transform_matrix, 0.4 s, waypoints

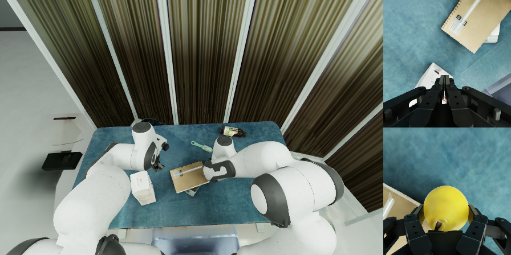R 449 -111 89, 0 1 -100, -59 -80 -1, 64. L 394 219 243, -1 0 -100, -54 -84 0, 1. Camera -45 15 1099, 64 2 -77, 2 -100 -1
right matrix: 0.804 -0.594 0.001 0.449 -0.594 -0.804 0.011 -0.111 -0.005 -0.010 -1.000 0.089; gripper: 0.064
left matrix: 0.840 -0.542 -0.007 0.394 -0.542 -0.840 0.004 0.219 -0.008 0.000 -1.000 0.243; gripper: 0.001

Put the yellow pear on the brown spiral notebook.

right matrix: 0.802 -0.597 0.003 0.433 -0.597 -0.802 0.002 0.000 0.001 -0.003 -1.000 0.116; gripper: 0.045
left matrix: 0.840 -0.542 -0.005 0.394 -0.542 -0.840 0.005 0.219 -0.007 -0.002 -1.000 0.243; gripper: 0.000
